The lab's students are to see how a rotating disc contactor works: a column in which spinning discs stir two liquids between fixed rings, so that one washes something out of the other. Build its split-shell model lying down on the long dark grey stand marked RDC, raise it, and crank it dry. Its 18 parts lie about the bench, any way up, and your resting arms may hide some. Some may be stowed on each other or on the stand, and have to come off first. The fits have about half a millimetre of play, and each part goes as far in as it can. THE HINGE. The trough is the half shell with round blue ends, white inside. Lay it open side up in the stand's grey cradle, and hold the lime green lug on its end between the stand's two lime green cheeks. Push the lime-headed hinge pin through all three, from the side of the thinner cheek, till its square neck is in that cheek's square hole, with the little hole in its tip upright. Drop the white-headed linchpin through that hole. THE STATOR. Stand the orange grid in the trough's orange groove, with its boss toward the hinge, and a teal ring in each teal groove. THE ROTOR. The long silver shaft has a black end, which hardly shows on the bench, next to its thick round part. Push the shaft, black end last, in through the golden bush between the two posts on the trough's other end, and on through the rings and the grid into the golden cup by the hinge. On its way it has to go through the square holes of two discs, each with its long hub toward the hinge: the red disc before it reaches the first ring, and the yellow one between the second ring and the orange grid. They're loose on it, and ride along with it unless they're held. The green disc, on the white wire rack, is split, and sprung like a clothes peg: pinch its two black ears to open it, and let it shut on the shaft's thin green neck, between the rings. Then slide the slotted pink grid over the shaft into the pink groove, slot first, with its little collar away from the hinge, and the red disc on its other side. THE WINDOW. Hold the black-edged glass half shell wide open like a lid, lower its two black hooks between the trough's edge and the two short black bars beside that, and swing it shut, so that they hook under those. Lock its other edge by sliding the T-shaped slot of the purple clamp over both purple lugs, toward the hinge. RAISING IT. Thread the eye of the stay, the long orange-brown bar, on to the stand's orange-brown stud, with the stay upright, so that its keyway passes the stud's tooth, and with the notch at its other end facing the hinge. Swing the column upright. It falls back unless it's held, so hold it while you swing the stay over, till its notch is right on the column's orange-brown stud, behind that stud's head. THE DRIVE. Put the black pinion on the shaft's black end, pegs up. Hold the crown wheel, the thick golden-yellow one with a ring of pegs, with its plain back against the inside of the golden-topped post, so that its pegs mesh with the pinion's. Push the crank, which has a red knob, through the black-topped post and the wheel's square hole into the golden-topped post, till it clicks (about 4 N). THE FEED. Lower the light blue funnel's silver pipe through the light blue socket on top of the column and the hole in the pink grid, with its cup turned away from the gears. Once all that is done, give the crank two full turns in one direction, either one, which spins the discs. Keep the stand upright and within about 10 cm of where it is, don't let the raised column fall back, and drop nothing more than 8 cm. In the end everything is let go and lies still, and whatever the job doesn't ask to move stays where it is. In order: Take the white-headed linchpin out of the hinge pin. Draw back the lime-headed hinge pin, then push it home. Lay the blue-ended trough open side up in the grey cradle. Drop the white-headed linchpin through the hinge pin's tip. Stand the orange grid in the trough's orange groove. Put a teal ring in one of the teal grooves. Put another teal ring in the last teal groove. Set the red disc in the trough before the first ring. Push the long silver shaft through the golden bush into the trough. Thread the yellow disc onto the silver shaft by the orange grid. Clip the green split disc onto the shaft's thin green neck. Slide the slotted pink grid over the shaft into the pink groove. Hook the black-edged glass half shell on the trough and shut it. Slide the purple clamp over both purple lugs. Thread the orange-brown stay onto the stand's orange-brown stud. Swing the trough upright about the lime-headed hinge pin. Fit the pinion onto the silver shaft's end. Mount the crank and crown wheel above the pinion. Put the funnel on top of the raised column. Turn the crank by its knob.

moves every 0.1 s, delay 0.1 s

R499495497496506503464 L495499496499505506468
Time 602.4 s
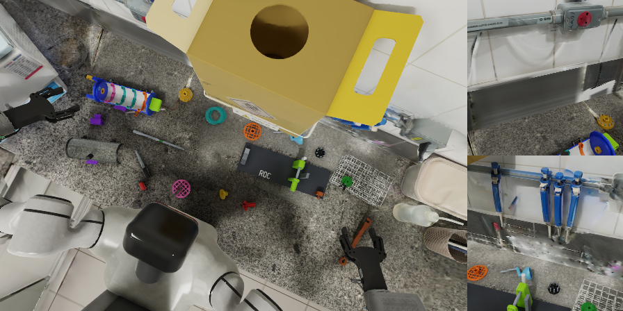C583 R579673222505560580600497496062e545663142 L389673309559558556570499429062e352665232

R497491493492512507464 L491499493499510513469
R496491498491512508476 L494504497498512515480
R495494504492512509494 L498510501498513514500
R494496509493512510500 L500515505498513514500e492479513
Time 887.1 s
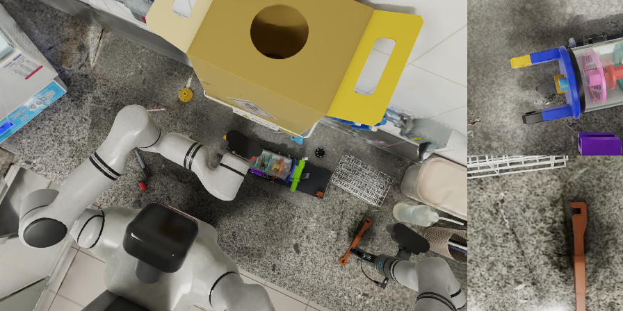C583 R598722194495600493582500443028e567602187 L499716256500600500587500450023e452640279

L509505499500495500490
L508506502500494500490
L508506502500494500490
L506505502500496500490
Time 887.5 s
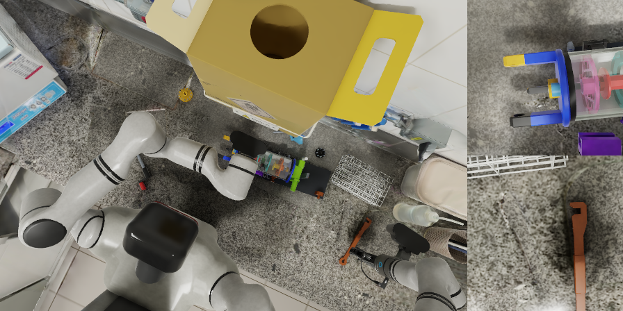C583 R598722194495600493582500443028e567602187 L503718257500600500591500459023e455640276

L505504502501497500490
L504504501501497500490
L504503501500497500490e502494498
L504503501500497500490e502493499
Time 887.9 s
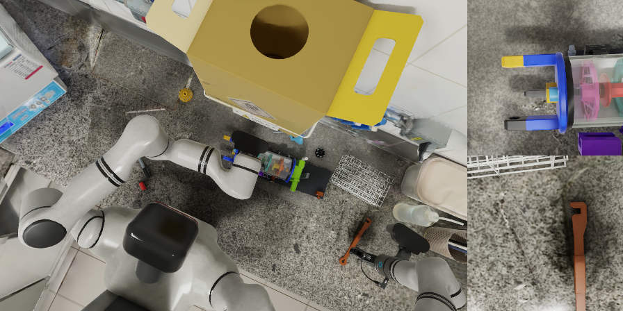C583 R598722194495600493582500443028e567602187 L505721257499600500593501464023e456640274

L505501502500497499490
L503501501
hold
hold
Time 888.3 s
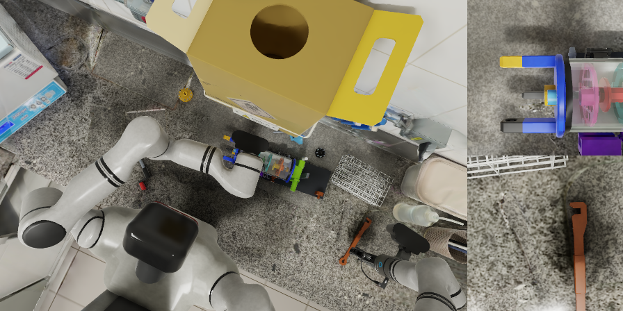C583 R598722194495600493582500443028e567602187 L506721258500600500594500467023e457639274

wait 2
L503500501
L505500503
L505500500
L505500498
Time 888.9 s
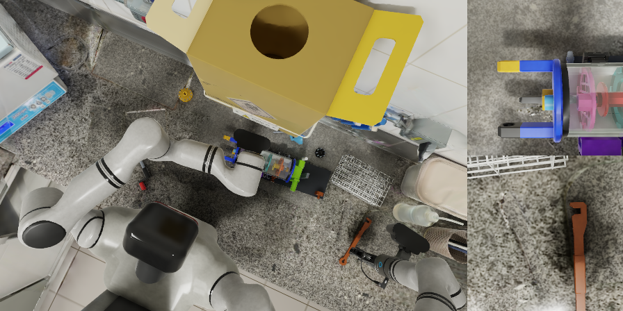C583 R598722194495600493582500443028e567602187 L507721259500600501594500467023e457639273

L506500497
L506500496
L507499496
L510500496
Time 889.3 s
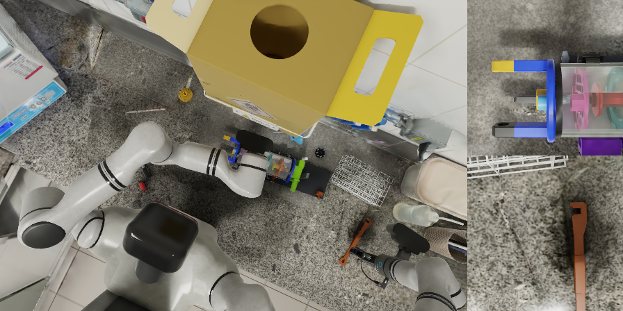C583 R598722194495600493582500443028e567602187 L509721258499600501594501467023e459638271

L508500497e506492492
L508500496e506492491
L510499496
L507500497
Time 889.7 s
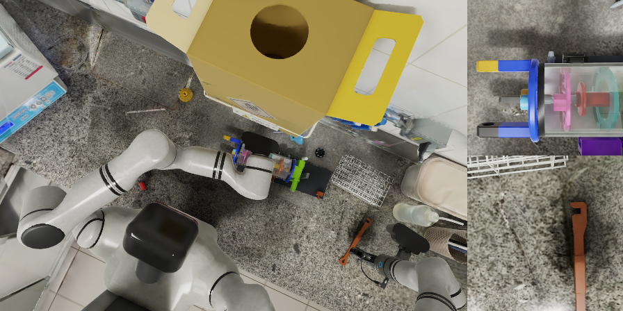C583 R598722194495600493582500443028e567602187 L512721257500600500594500467023e462636268

L507500497
L506500497
L505500497
L505499497
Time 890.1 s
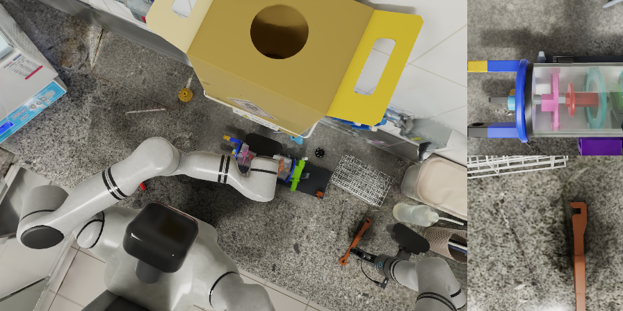C583 R598722194495600493582500443028e567602187 L515721256500600501594500467023e464636264

L506499497
L506500497
L503500498
hold
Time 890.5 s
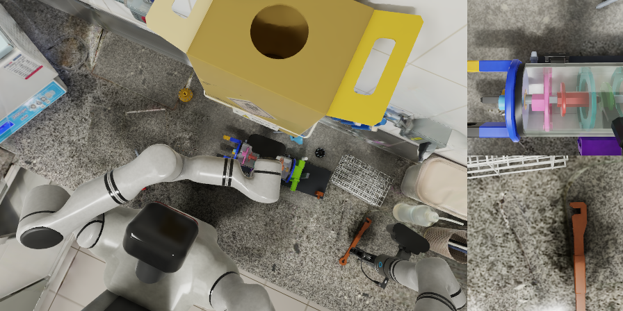C583 R598722194495600493582500443028e567602187 L516721255500600501594500466023e465636261

hold
hold
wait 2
R499513499500500500492 L501500499499499500514
R498525498500500500492 L501500499500500500511
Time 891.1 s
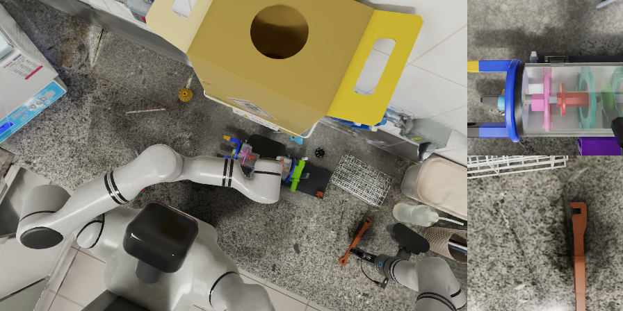C583 R599723194495600493582500443027e567603187 L516721255500600500594500467024e465636261

R496527498500500501495 L501500499500500500509
R497523499
R499517499 L499497501497500501500
R498513499 L499493500494500501500
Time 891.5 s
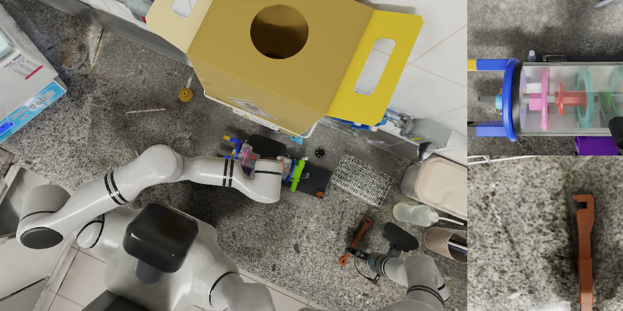C583 R598732193494600493582500443021e570608188 L517721255500600499594500467033e465635261

R499507500 L499483500495499501500
R500503501 L500474501497499500500
L501475501500504495500
L501481502502508491500
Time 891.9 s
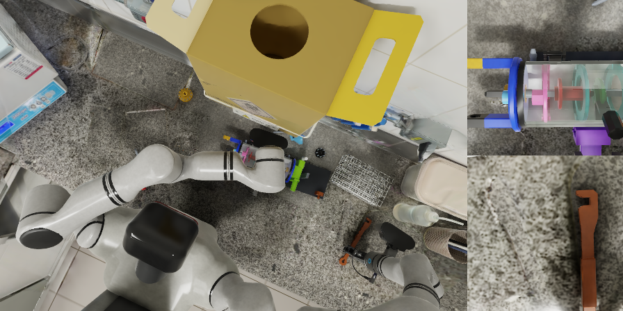C583 R598734193494600493582500443021e571610189 L517714254500600493594497465033e464632262

L500487505502510488500
L501490506503511486500e471494537
L500491505503511486500e471495533
L500489504503512486500
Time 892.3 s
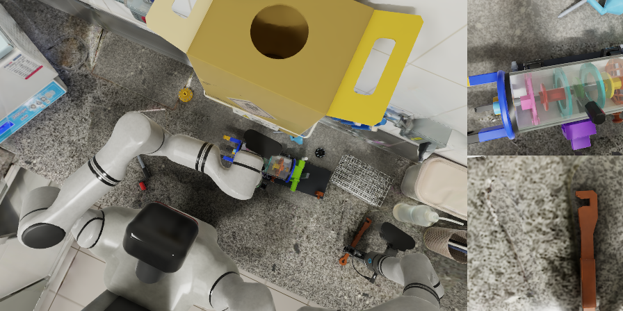C583 R598734193494600493582500443021e571610189 L517709253516599495585483450033e455631276

L499489504503512486500
L498489504503512486500
L498488504503512487500
L498488503503513487500
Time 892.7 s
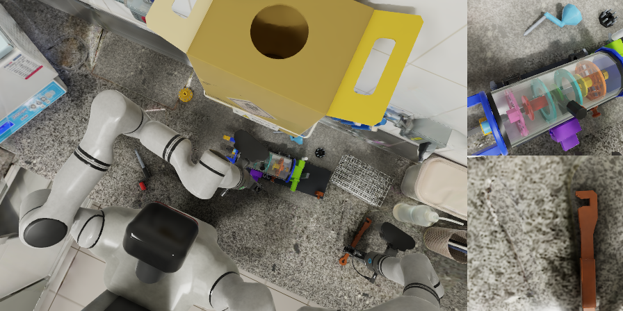C583 R598734193494600493582500443021e571610189 L516705253535594494568470433033e443631286

L498487502503513487500
L498487502503512488500
L498486502503512487500
L497486502503513487500e469514511
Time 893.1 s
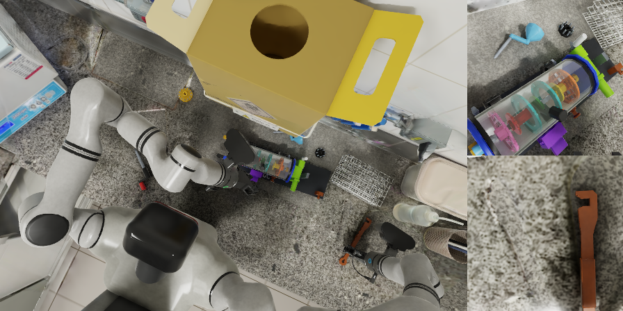C583 R598734193494600493582500443021e571610189 L515700252550586489546463420033e432634293

L496487503504513488500
L496488502504512488500
L496487501505511487500
L495486501506510487500
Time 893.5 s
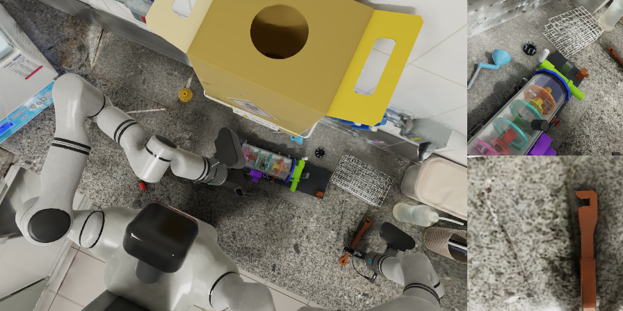C583 R598734193494600493582500443021e571610189 L513694251562576482521462410033e420639296

L495486501507510487500
L495486502507510487500
L495486502507510487500
L494486502507510487500
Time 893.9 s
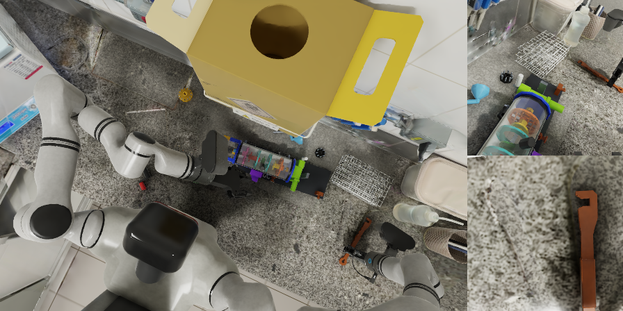C583 R598734193494600493582500443021e571610189 L511688249573565478498470405033e407643297

L494486502508510487500
L494486502508509487500e470512493
L493486501507509487500e471512492
L493487500507509488500
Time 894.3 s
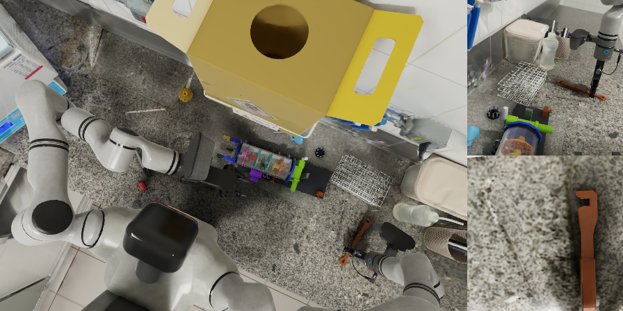C583 R598734193494600493582500443021e571610189 L508682249580553472477485404033e395647295

L493487501508508488500
L493487501508508487500
L492488501508507487500
L492487503508506487500
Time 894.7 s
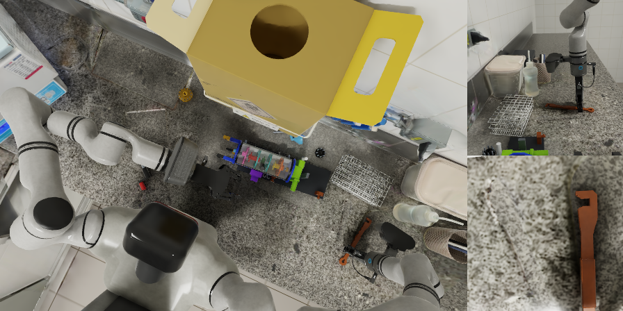C583 R598734193494600493582500443021e571610189 L505675248585540467462504408033e384649291

L491488501509506487500
L492488502509505488500
L492488502510505488500
L492488501510504487500e487529478
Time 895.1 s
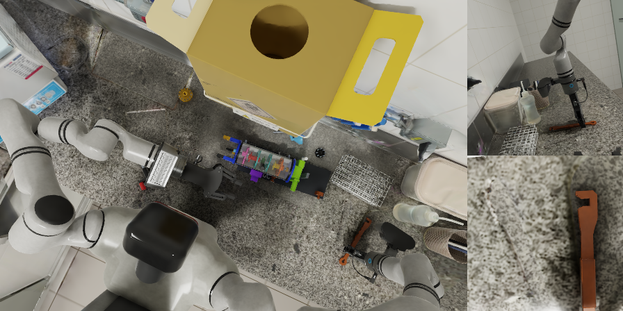C583 R598734193494600493582500443021e571610189 L502670247588529463456528415033e376654285

L491490501510504488500e489530476
L490490499510504488500
L491490501511504488500
L491491502511504489500
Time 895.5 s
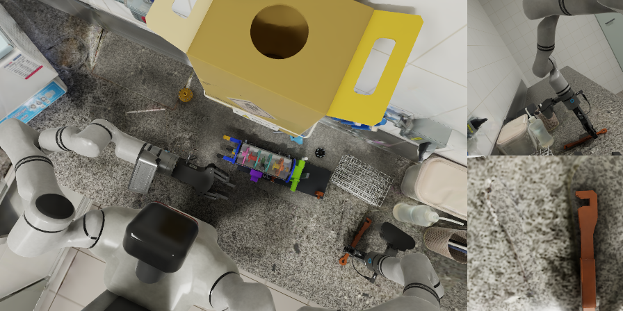C583 R598734193494600493582500443021e571610189 L498665247590518461458552426033e372664276

L490492502511504489500
L490493501512505489500
L490494502512505489500
L490495503512505489500
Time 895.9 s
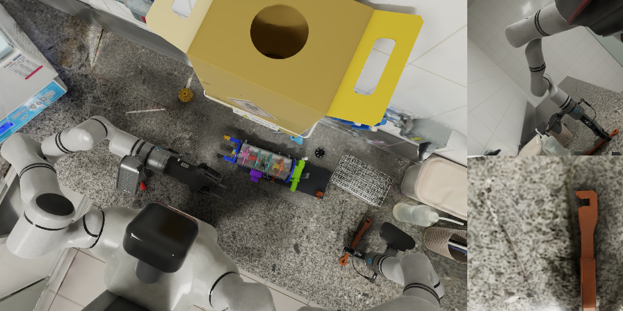C583 R598734193494600493582500443021e571610189 L494661248590511458464573442033e371671269

L489497504512505489500
L490498504513505489500
L490500505512505489500
L490502505512506489500
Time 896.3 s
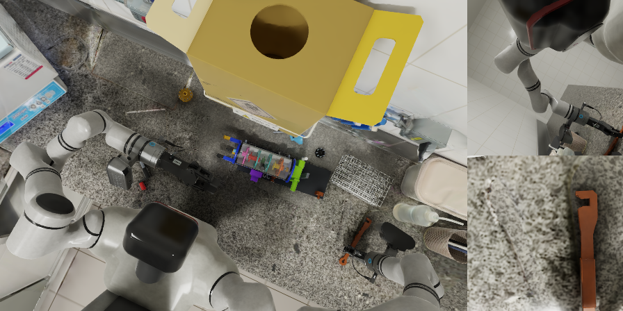C583 R598734193494600493582500443021e571610189 L489660249588506453474588461033e373676265

L490505506512506488500
L490506507512506488500e515513496
L490510509512505488500
L490513509513505488500
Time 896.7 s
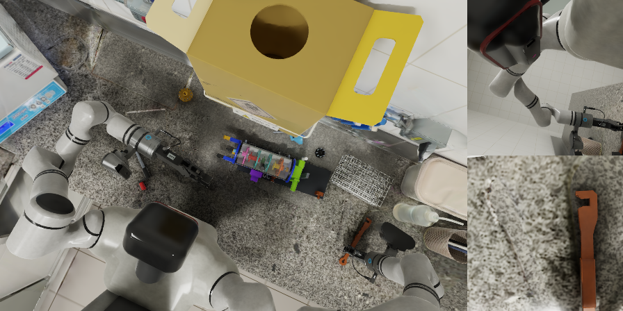C583 R598734193494600493582500443021e571610189 L485663253584501446488598482033e377681264

L490520512513504488500
L491524514513504488500
L493528514510502491500
L495530514508500493500
